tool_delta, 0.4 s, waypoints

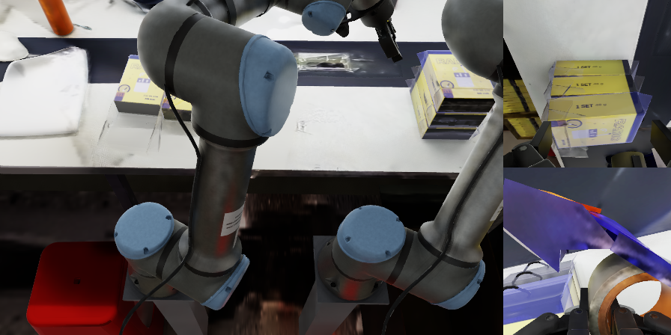R 667 802 906, -1 100 -4, 97 0 -23, 17. L 355 739 806, 57 82 -1, 1 0 100, 87. Camera 997, 0 85 53, 100 0 0

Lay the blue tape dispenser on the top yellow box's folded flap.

R391415479497492534483 L500500500500500500501
